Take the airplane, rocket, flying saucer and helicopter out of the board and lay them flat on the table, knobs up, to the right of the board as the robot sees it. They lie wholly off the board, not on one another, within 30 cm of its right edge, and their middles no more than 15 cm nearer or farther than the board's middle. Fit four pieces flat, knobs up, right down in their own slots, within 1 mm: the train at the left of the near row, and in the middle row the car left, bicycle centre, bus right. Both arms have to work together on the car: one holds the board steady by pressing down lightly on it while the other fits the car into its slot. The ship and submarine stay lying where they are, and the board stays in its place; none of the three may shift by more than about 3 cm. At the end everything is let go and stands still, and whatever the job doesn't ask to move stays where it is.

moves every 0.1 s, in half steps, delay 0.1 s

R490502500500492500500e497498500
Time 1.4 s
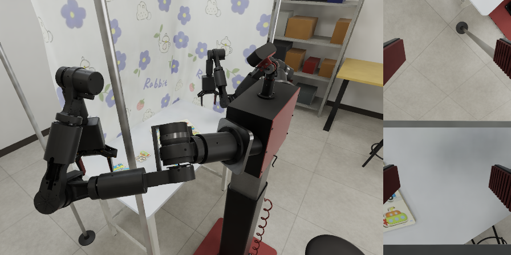C534 R530699614501600499598499519087e556668572 L420648397499600503599501516087e411622351

R465506503503474500500e494494499
R430510501503448500500e487488499
R397516493501426502500e480480500
R374520482501412502500e476474500
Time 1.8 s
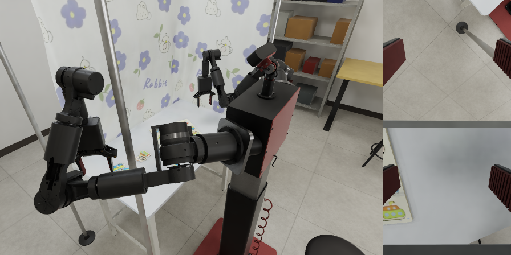C534 R520701614501600500589499546087e554667571 L420648397499600503599501516087e411622351

R361526464503402500500e474470499
R359532448503398500500e474470499
R369538437500402500500e474468499
R387544431500410500500e477470499
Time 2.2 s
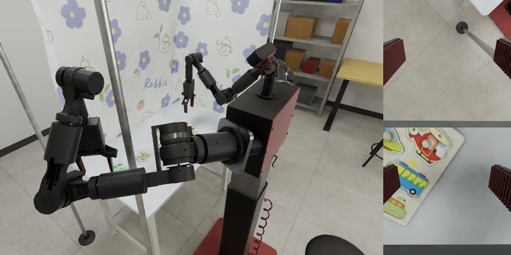C534 R492706606499600501535499594087e549661571 L420648397499600503599501516087e411622351

R409544432499420498500e482474498
R435542441500436497500e484476502
R456534455500454497500e488482501
R476524473499472498500e493488500
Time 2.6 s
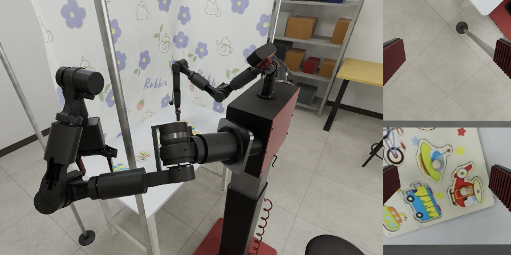C534 R475714593500600500481500598087e545655571 L420648397499600503599501516087e411622351

R490510490500490500500e497496500
R498504501
R500504503
R500504503
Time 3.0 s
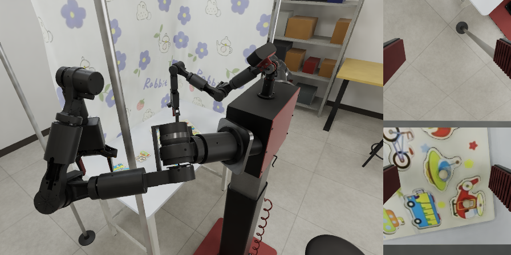C534 R473716590500600500473500596087e545655571 L420648397499600503599501516087e411622351

R500504500
R500504500
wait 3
R507526500e510516497
R524572495e533546494
R533582494e541552492
R521548495e524530495
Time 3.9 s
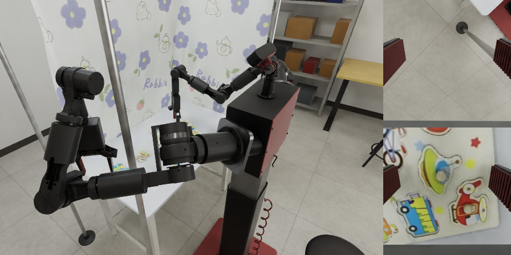C534 R476724591500600500473499596087e547658571 L420648397499600503599501516087e411622351

R506514498
hold
hold
hold
R500500500500500500460 L500500500500500500460
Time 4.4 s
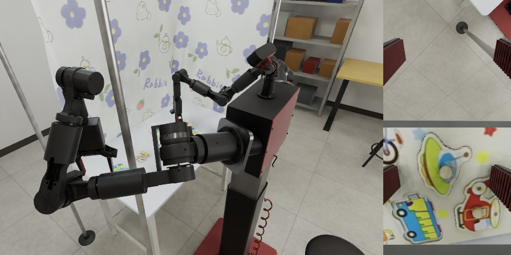C534 R477728590500600500473500596087e550662570 L420648397499600503599501516087e411622351

R500498500500500500460 L500500500500500500460
R500500500500500500460 L500500500500500500460
R500500500500500500460 L500500500500500500474
R501500502500500500467 L500500500500500500494
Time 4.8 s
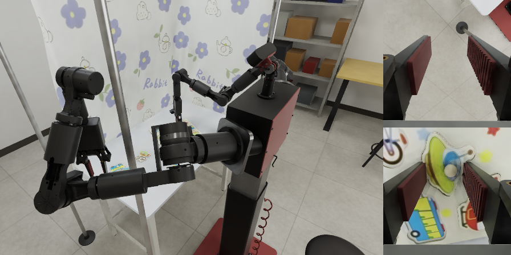C534 R477728590500600500473500596033e550662570 L420648397499600503599501516035e411622351

R500500500500500500479
hold
hold
hold
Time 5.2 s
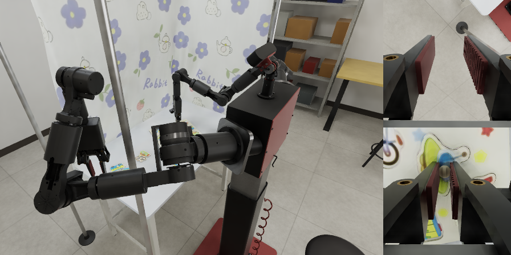C534 R476727591499600501473499596011e550661570 L420648397499600503599501516031e411622351

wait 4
R497486502e497496502
R487462507502500503490e491488504
R486456508502500506490e491488504
R489474505e496494501
R497492502
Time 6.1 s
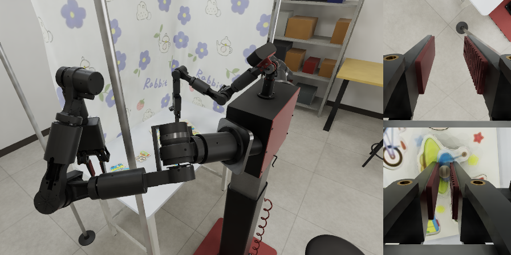C534 R475722591498600501473498596011e549660571 L420648397499600503599501516031e411622351

R498498501
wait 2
R507500507500502500490e504504502
R536502526497510500490e517518507
R573506551494518499490e538536515
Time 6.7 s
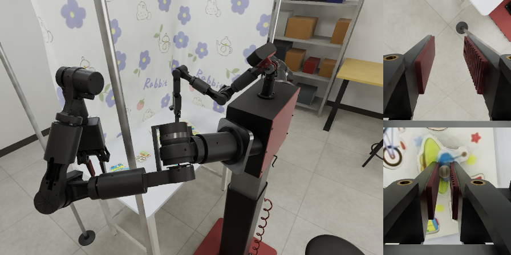C534 R476722592497600500474499597011e550661571 L420648397499600503599501516031e411622351

R608506575494526499490e555550522
R633506586496532498490e567556525
R647502589500532497490e575554525
R643500579502530496490e572546522
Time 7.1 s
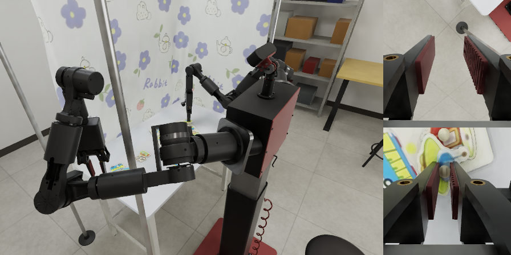C534 R499722606498600497492502600011e560670575 L420648397499600503599501516031e411622351

R623498562505526497490e560536518
R580496539503516498490e540522511
R533498516502506499490e516508506
R505500504
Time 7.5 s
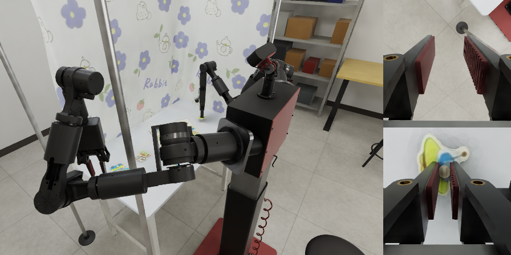C534 R520722617500600500508500600011e571677578 L420648397499600503599501516031e411622351

hold
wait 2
R500514500503500498490e504506492
R500542500509500496490e515516477
R500550497509500496490e519520472
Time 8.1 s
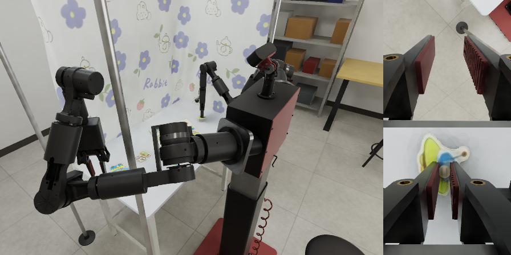C534 R520724618500600502507498600011e572677578 L420648397499600503599501516031e411622351

R502528496e511512485
R502508499
hold
hold
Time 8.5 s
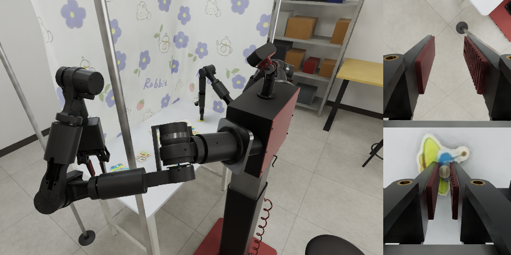C534 R520728617502600505507495600011e573679575 L420648397499600503599501516031e411622351

hold
R500502500502500499522
R500502500502500499522
R502502499500500500520
R502504496498500501506
R500502497
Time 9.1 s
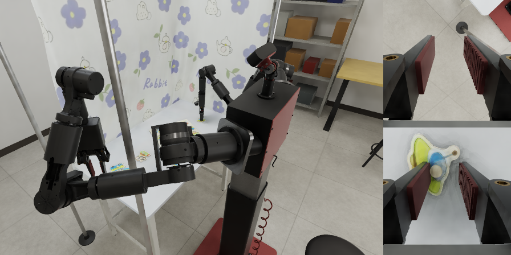C534 R520728619502600507508493599030e574679575 L420648397499600503599501516031e411622351

R502502496
R503502498
hold
R500502497
R500502497
R503504498
R503502498
hold
hold
hold
R502504499
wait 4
R495484503e492494506
R485452513504500502500e481484518
R483442517506500505500e481482518
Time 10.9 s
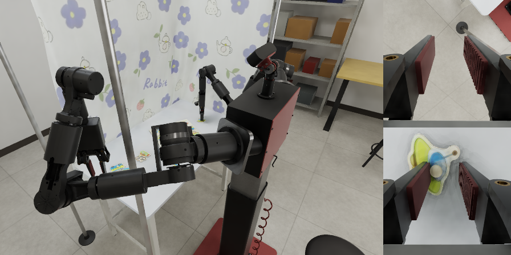C534 R519726618502600506508494600031e573679575 L420648397499600503599501516031e411622351

R489466513505500504500e490490510
R498490504
hold
hold
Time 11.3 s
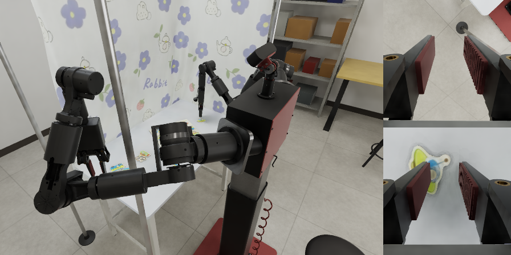C534 R517720620499600508508492599031e570677577 L420648397499600503599501516031e411622351

hold
R488502497498498501500e496498498
R458506486498494504500e482490496
R417508471495488506500e465480493
R383508453493482507500e450468492
R361506437491478509500e440458489
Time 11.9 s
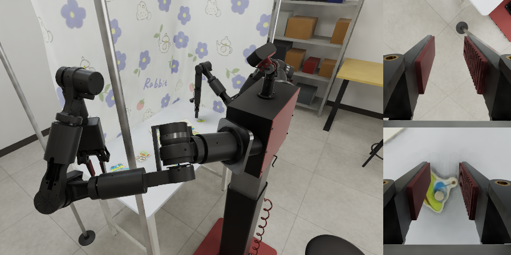C534 R506722616497600506503494600031e566674576 L420648397499600503599501516031e411622351

R354504423491476509500e435452485
R355502414494476509500e436448482
R365498412494478509500e440446482
R383496416495480506500e446446482
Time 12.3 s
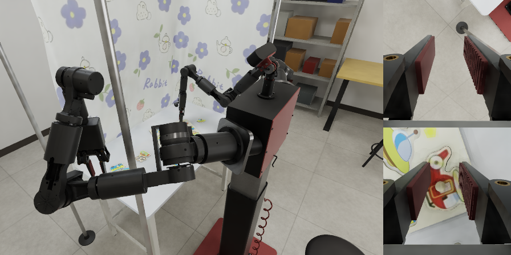C534 R477723601490599500487499599031e554665574 L420648397499600503599501516031e411622351

R406496427498484504500e455452485
R432496443500488503500e467462489
R461496466500492503500e483478493
R485498486e495492496
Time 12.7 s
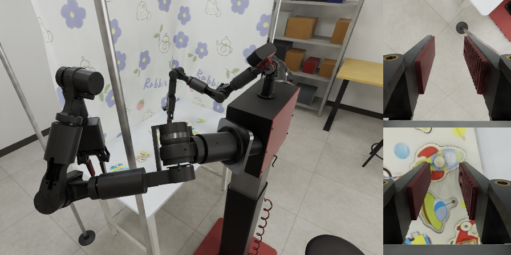C534 R460723588487599497476500597031e546656571 L420648397499600503599501516031e411622351

R498500497
hold
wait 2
R499510498e500502497
R498530497e504506495
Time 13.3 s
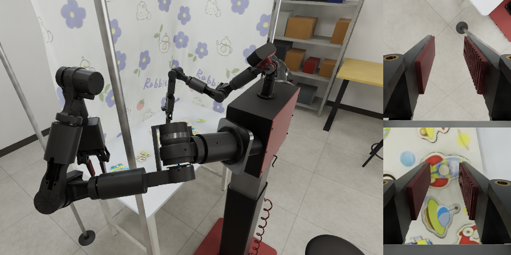C534 R459722587486599497476500597031e545655570 L420648397499600503599501516031e411622351

R498536497e504508495
R500520497e503504498
R502506499
hold
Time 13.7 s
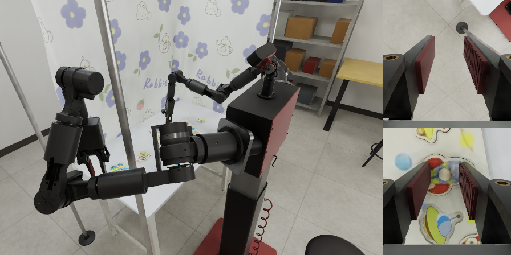C534 R458727586486599497476500597031e546656570 L420648397499600503599501516031e411622351

hold
hold
R500500500500500500476
R500500500500500500476
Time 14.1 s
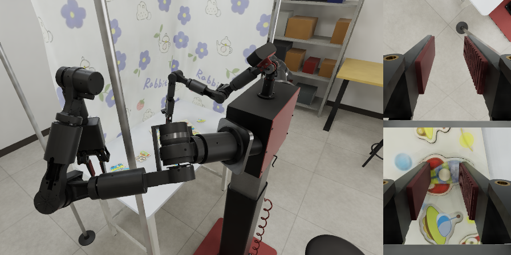C534 R458727586486599497476500597027e546657570 L420648397499600503599501516031e411622351

R500500500500500500484
hold
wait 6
R493480505501500502490e496494501
R481444508503500505490e488482504
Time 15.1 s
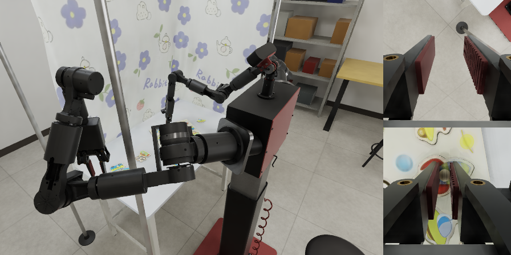C534 R458727586486599497476500597011e546656570 L420648397499600503599501516031e411622351

R479436508505500507490e487480507
R485462506e492488503
R495490503
hold
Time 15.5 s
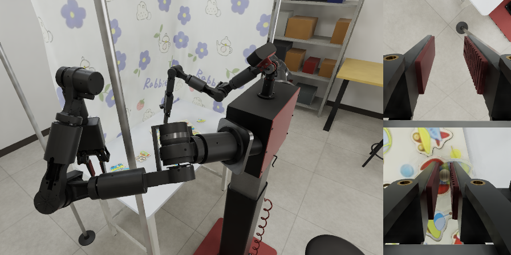C534 R455718587483599499475497597011e544654570 L420648397499600503599501516031e411622351

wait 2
R510500510497506500490e505506504
R536504540494524499490e518522512
R572510579493546497490e538542522
R607514615493564497490e557558531
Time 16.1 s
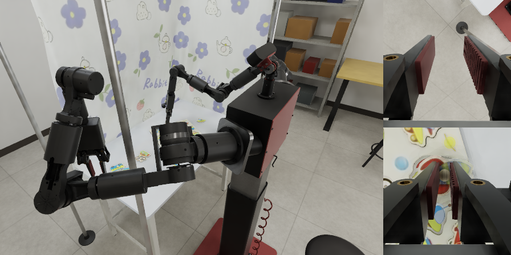C534 R460719592484599498488500599011e547657572 L420648397499600503599501516031e411622351

R638514635496574498490e571564533
R660512637499576496490e577564531
R660506624502570496490e574554528
R636500597505556497490e564542523
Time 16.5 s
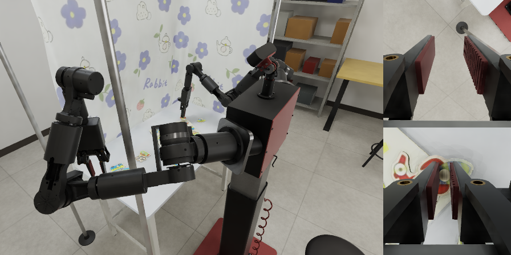C534 R488721618486599503539503592011e559668578 L420648397499600503599501516031e411622351

R589500559503534498490e542524514
R539500524502514499490e516510506
R509500506
hold
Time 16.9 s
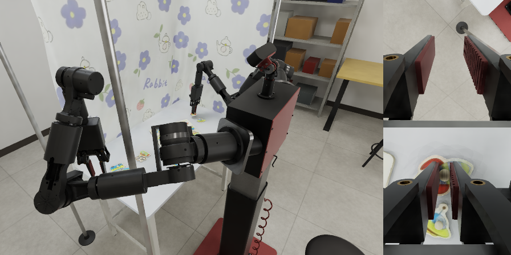C534 R504721629489599508559500581011e567673581 L420648397499600503599501516031e411622351

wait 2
R500514500502498499490e502504496
R499544498504498495490e509510489
R499552498504498495490e511512487
R502530496e507506493
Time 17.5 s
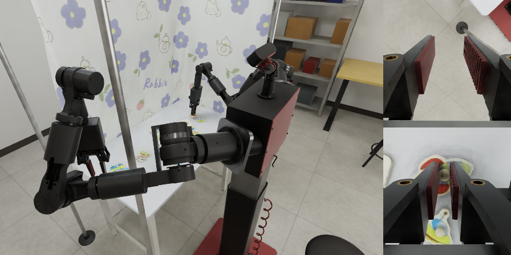C534 R503726629490599510558498581011e568674580 L420648397499600503599501516031e411622351

R502508499
hold
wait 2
R501500502502500499522
R500500500502500499522
